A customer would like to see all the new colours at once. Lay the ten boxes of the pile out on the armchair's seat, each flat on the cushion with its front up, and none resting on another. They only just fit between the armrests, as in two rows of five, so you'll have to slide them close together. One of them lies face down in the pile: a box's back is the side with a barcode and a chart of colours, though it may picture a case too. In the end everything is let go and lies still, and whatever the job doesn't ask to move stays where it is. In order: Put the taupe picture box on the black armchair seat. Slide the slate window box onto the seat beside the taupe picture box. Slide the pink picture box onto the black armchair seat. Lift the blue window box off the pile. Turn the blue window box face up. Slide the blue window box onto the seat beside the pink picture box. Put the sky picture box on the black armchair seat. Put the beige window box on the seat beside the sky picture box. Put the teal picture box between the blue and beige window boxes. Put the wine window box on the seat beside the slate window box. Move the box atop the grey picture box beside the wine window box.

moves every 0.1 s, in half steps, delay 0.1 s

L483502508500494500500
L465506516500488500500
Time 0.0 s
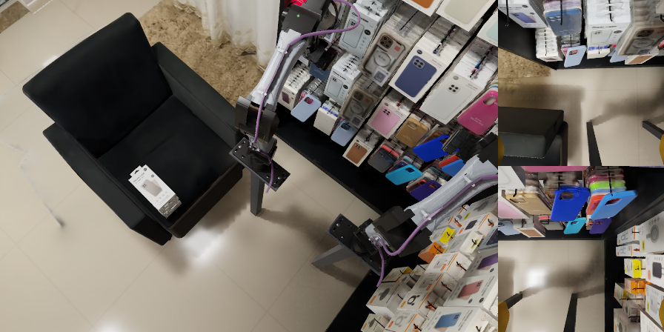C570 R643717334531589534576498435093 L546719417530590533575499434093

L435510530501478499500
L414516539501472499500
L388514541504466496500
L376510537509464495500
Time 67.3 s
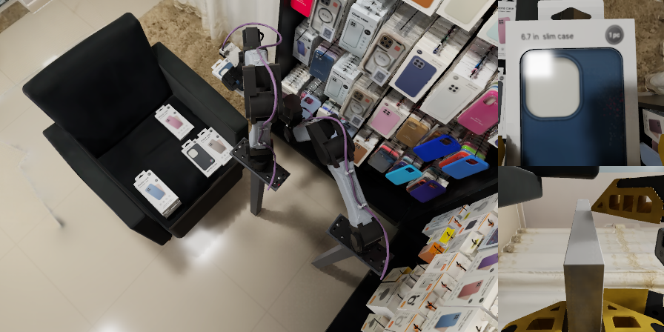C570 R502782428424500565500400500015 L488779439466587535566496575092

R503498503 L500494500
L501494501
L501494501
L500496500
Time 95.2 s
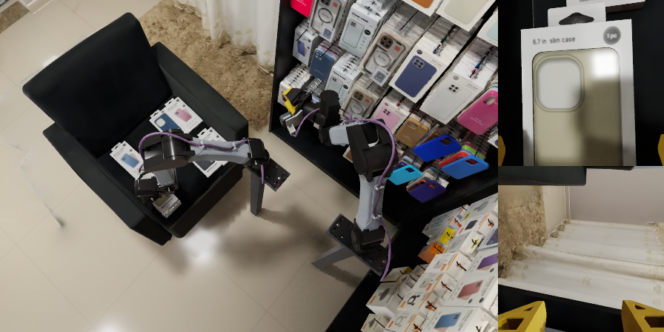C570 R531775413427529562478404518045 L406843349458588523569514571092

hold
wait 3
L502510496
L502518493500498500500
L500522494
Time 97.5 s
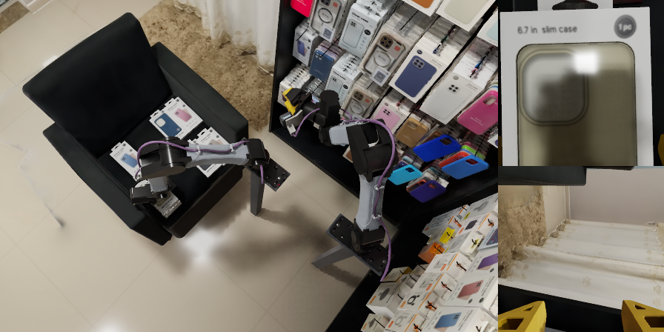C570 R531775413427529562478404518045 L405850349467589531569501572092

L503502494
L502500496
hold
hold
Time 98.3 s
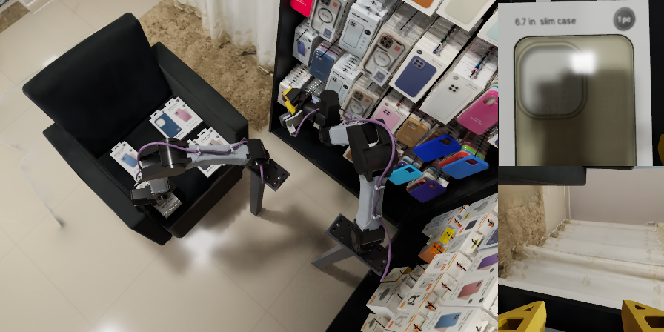C570 R531775413427529562478404518045 L406850348468589532569499572089

L490486504498502504490
L481472506498504507491
L495450530498502504492
L507430548497500503492
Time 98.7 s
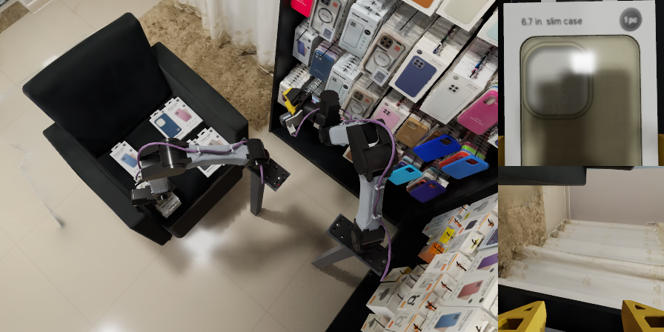C570 R531775413427529562478404518045 L406850348468589532569499572085

L491434590494498505490
L459444617491496511490
L433462631488494517490
L426470629488488519490
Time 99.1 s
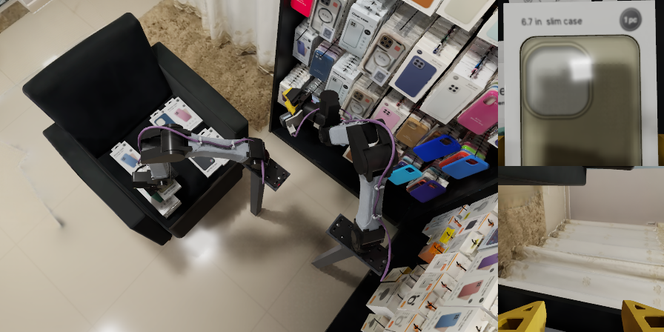C570 R531775413427529562478404518045 L408846364472590533573498568085

L415470620488484522490
L407470617491480525490
L411480619491480525490
L425494619491480519490
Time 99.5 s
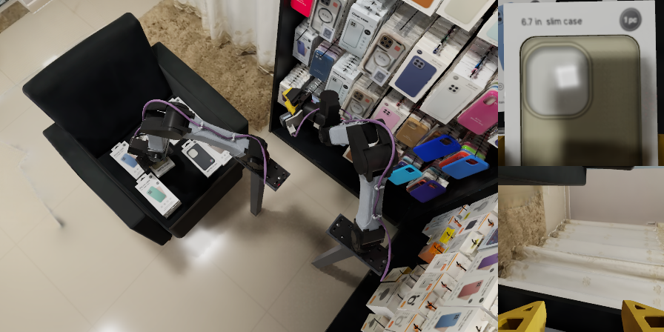C570 R531775413427529562478404518045 L400843387467590530575505566085

L440530600491482514490
L446558580493482510490
L468578533493482504490
L489588497493482501490
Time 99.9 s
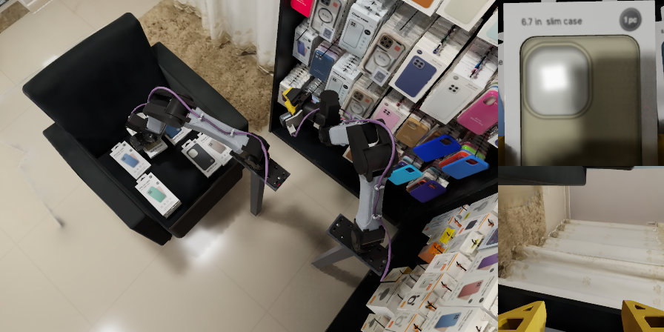C570 R531775413427529562478404518045 L391848407461588528575512566085

L494570481493482501490
L482550489497486506490
L466524499498488510490
L457510504500488514490
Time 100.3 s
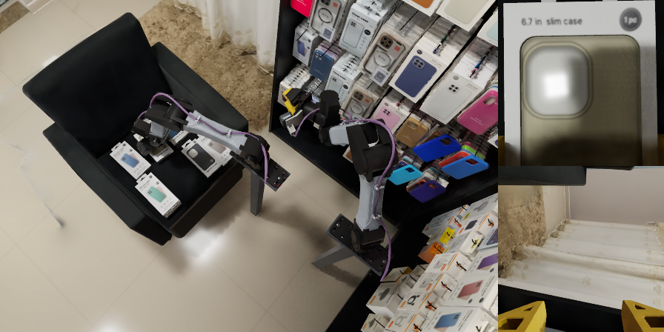C570 R531775413427529562478404518045 L394862407465590525573510567085

L465502503500488511490
L475500499498490510490
L483498497497490508490
L483496497497490508490
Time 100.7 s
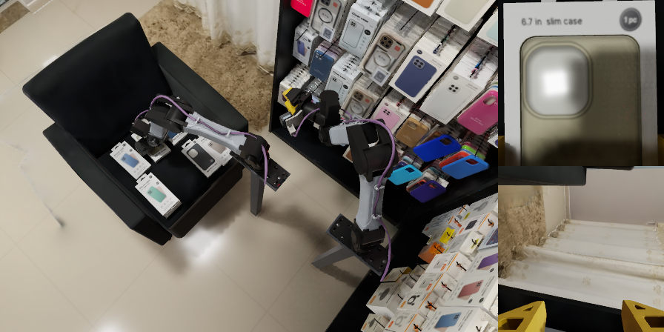C570 R531775413427529562478404518045 L391864407463589525572511568085

L482494495497490508490
L482494495498490507490
L483494497500492508490
L484494501501494507490
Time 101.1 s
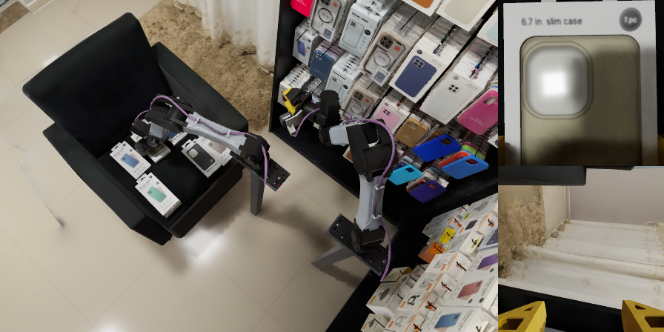C570 R531775413427529562478404518045 L390864407462589523571513570085

L487494501501496507490
L491496503
L494496503
L497498503
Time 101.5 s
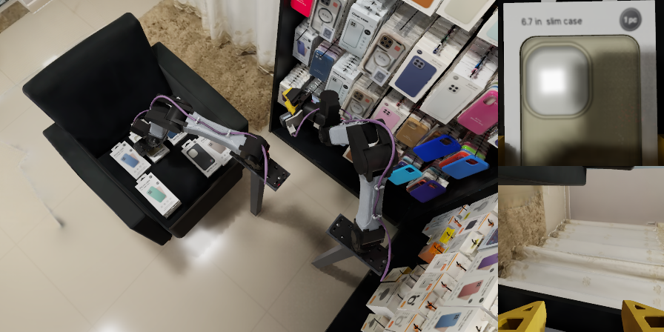C570 R531775413427529562478404518045 L389863406459588522569514571085

hold
hold
hold
hold
L503502500499502499514
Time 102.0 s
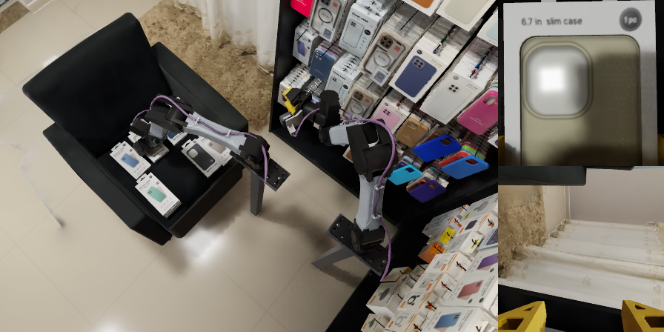C570 R531775413427529562478404518045 L388863407458588523568514572085

L501502499499502499509
L499502493
L493502487
L484502477496502501494
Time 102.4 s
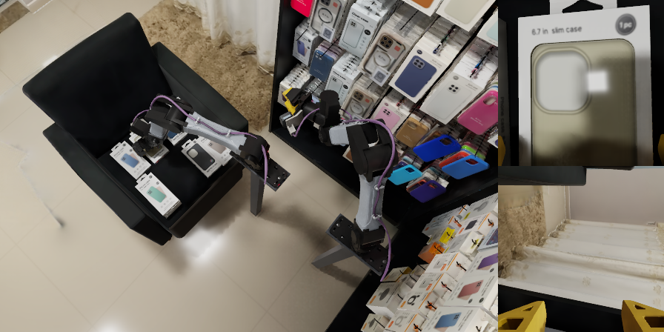C570 R531775413427529562478404518045 L388863407458588523568514572092

L479502465494502503494
L473504451491502503491
L472506444491502503494
L471506445489504502492
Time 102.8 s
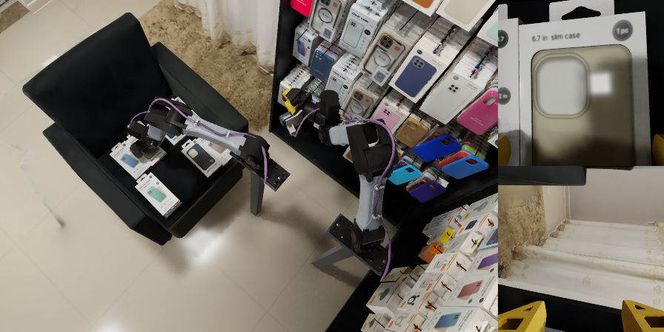C570 R531775413427529562478404518045 L384862403455587522567517572083

L472506447490504501494
L478506455490506501494
L484508463490506498500
L495512472490506495500
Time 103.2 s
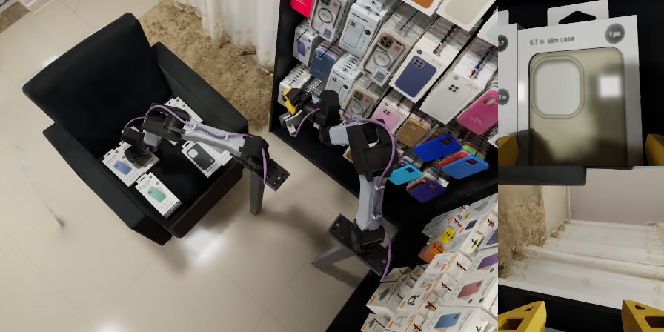C570 R531775413427529562478404518045 L378862397451585520566521572075

L502512479492504494500
L508512482493504493500
L509510483493504493500
L509512483495502494500
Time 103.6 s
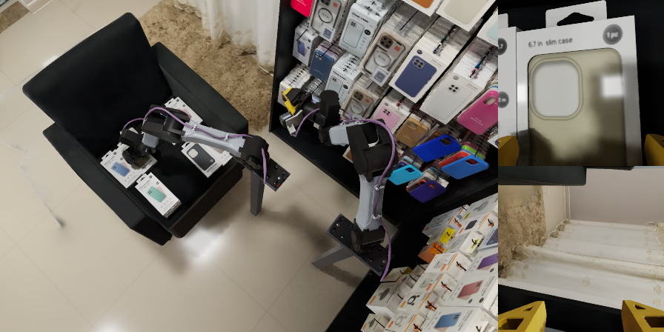C570 R531775413427529562478404518045 L376862396451585520567522571074

L509512483495502494500
L509510483495502494500
L509510483495502494500
L509510486496500496500
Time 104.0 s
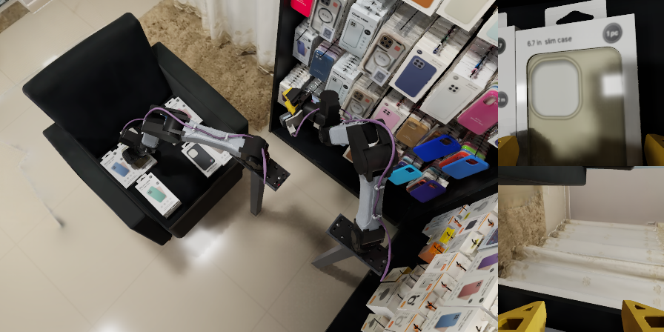C570 R531775413427529562478404518045 L376862395452586519568522570074

L506506492
L503504497
hold
hold
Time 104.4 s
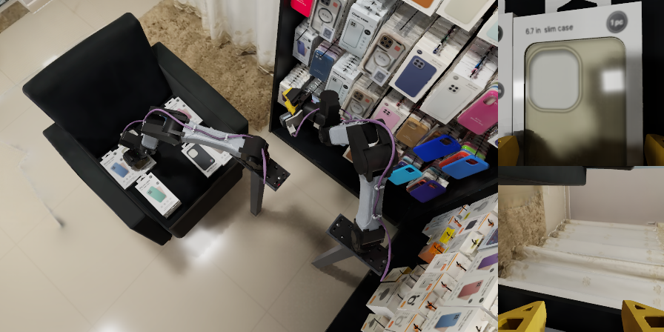C570 R531775413427529562478404518045 L377863393453587518568522570074

hold
L493486507500502503500
L484472515501502504500
L469444529502504511500
L452416542504506516500
L432380533508504523519
L413342521510502531519
L444346490516502532510
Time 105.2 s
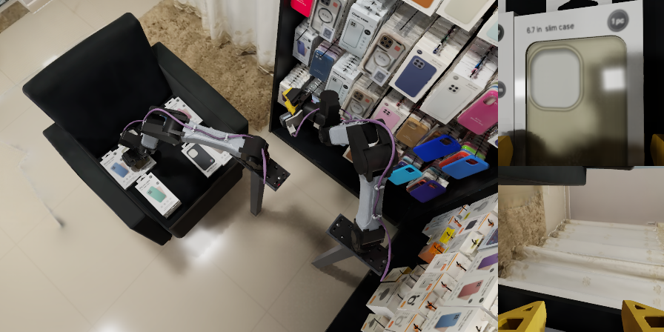C570 R531775413427529562478404518045 L376861393453586517568523570087

L493370457519504529500
L539410428522506523500
L558438419522508521500
L558440430525512524500
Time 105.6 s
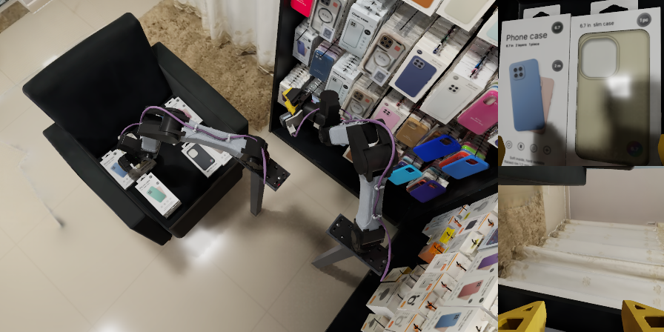C570 R531775413427529562478404518045 L381851382449584519565523572092

L543422443526516531500
L527406447528518536500
L523402443527520538500
L533412436526520536500
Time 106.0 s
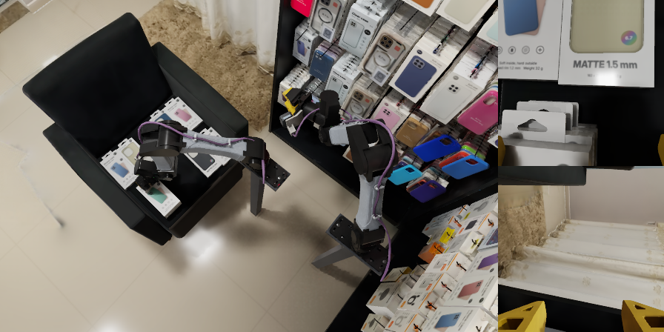C570 R531775413427529562478404518045 L398852366450583526565516575092

L545420436523520533500
L547424439522522532500
L549426441522522532500
L530440450519522532500
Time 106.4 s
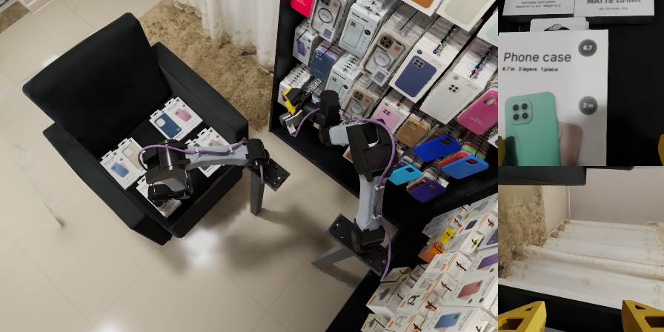C570 R531775413427529562478404518045 L412850350447578533564511576092

L518456458515522530500
L499472484510522526500
L491490508511520520500
L492494527511518512500
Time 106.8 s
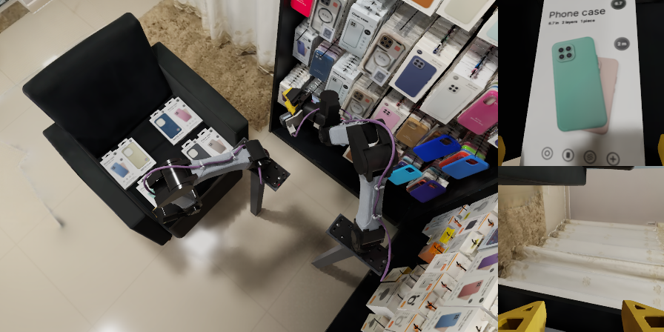C570 R531775413427529562478404518045 L416848338440572536564515575092

L500494533512516508500
L503486533511512506500
L503486530513512505500
L502484528513510505500
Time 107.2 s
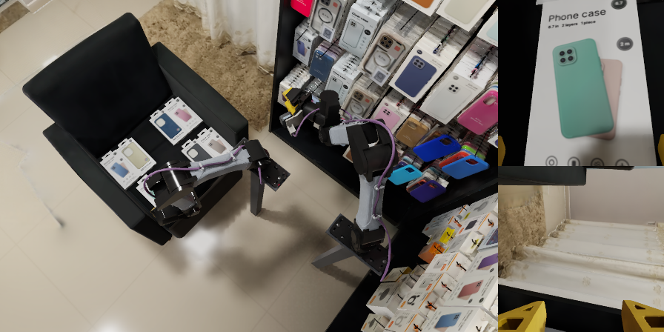C570 R531775413427529562478404518045 L415849338440570538566517573092

L502484528513510505500
L502486526511508503500
L502488520508506503500
L502492514506504500500
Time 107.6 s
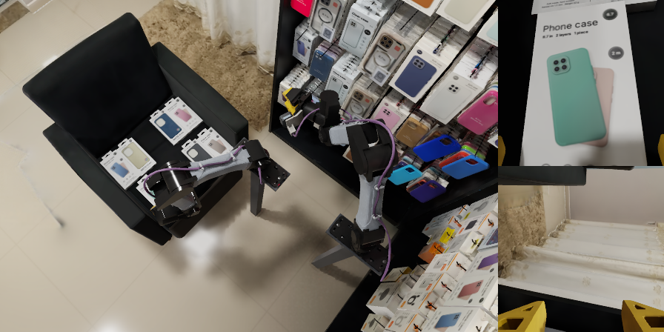C570 R531775413427529562478404518045 L415848340440568542568516572092

L503494509
L503496503
L501496501
hold
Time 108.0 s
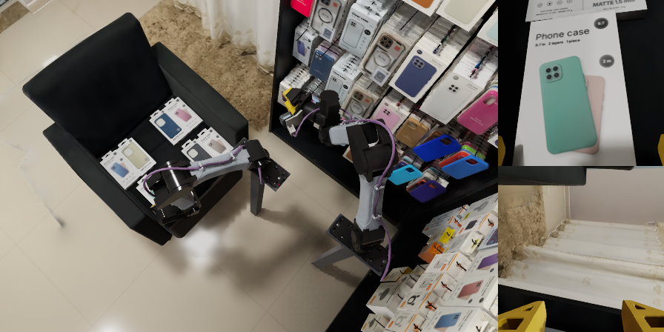C570 R531775413427529562478404518045 L415847342441567545569514571092

L499496499
L496496496
L495496494
L495496494
L495496494
L495496494
L495496494
L496496496
L496496496
L495496494
L496496496
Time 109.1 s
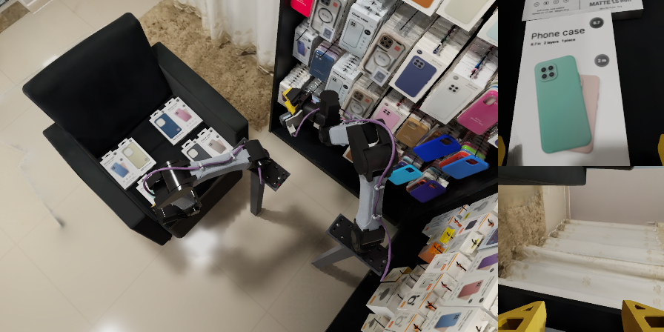C570 R531775413427529562478404518045 L416847342441567545569513571092

L497498497
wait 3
L497508497
L495514494499498501500
L496522496
L496528496
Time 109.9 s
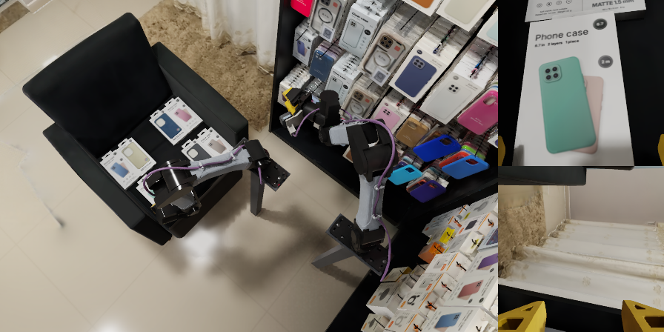C570 R531775413427529562478404518045 L415847342441567545569514571092

L495532494
L496538493
L500538494
L502536496503498494500
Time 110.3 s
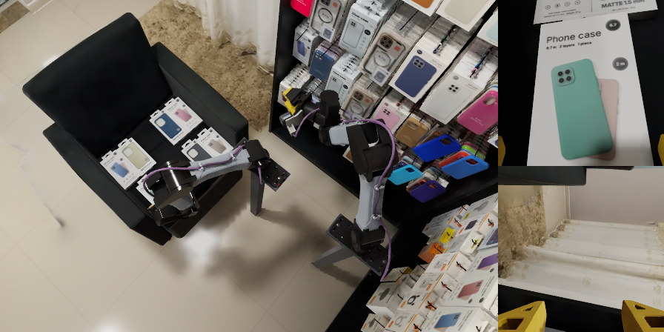C570 R531775413427529562478404518045 L412848340439566544569516571092

L507534502507500490500
L514538503512500486500
L522540509518500481500
L529540514521500478500
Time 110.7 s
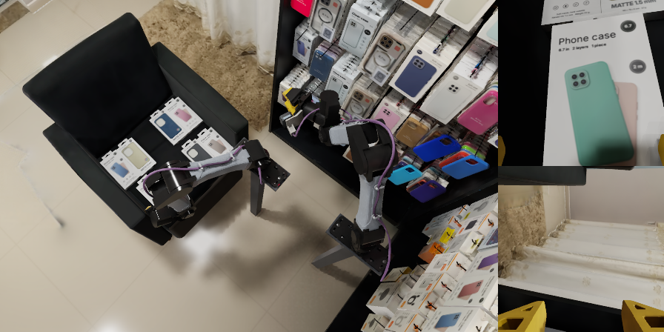C570 R531775413427529562478404518045 L409848339439566544569516571092

L529540514523500478500
L526536514522500480500
L524534514520500484500
L524532514516500488500
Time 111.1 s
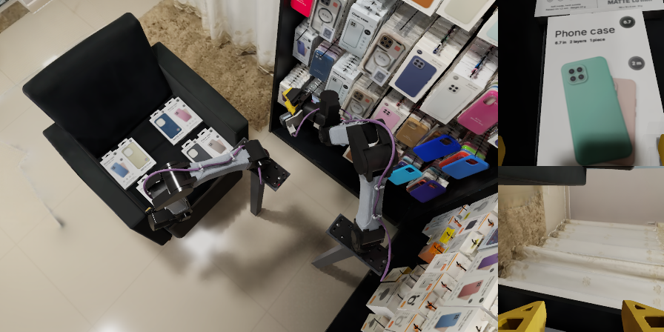C570 R531775413427529562478404518045 L410849339444568547569507572092

L524530514513500491500
L524530514512500492500
L521530513510500493500
L519526512509500495500
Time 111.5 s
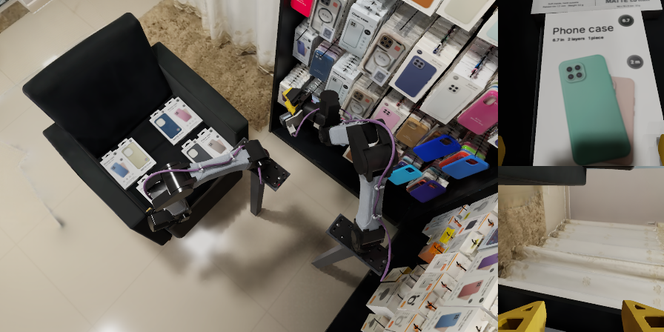C570 R531775413427529562478404518045 L410850339445568549569504572092

L517520509506500495500
L517520509502500493500
L515518508499500493500
L517518506499500493500
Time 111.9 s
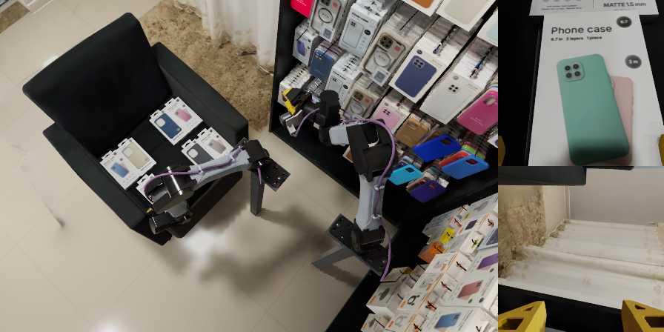C570 R531775413427529562478404518045 L410850339444565552569502572092

L515518505499498493500
L518504505497498494500
L520492504496498496500
L524480508490500501500
L524468511486500508500
L518466511480500513500
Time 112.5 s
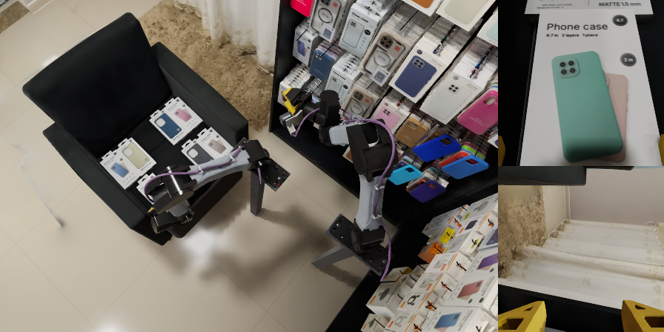C570 R531774413427529562478404518045 L414851341445565552569501572092

L497462503474500522500
L479472495477500522500
L466478488479500522500
L458484479482498519500
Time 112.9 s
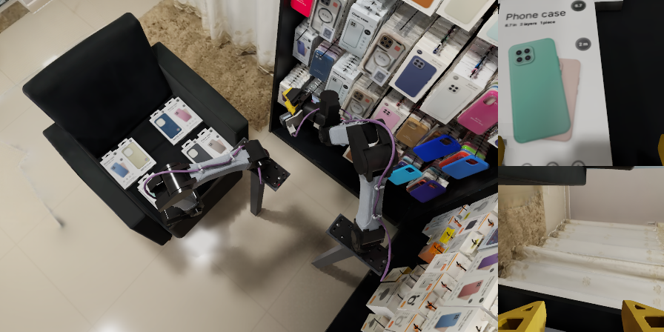C570 R531774413427529562478404518045 L421851345445568549570504572092

L465494480485498516500
L471500486488498514500
L473504489490498512500
L473496489491498511500
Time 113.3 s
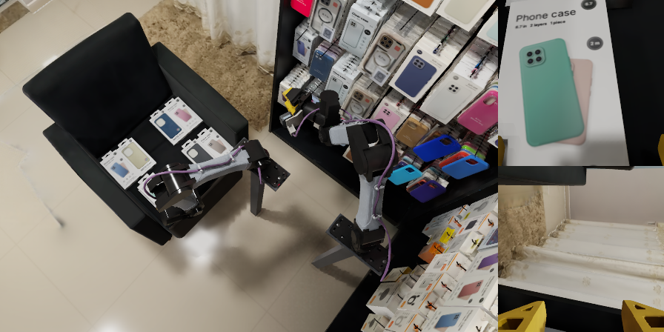C570 R531774413427529562478404518045 L419852344443567547569509572092

L475494488493498510500
L476494489493498507500
L476494489493498507500
L478494491493498507500
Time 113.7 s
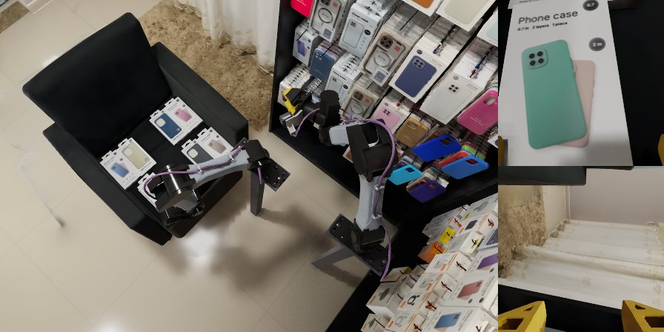C570 R531774413427529562478404518045 L418852343442567547569510571092

L478494491493498507500
L481494491494498505500
L486494491496498504500
L492494494
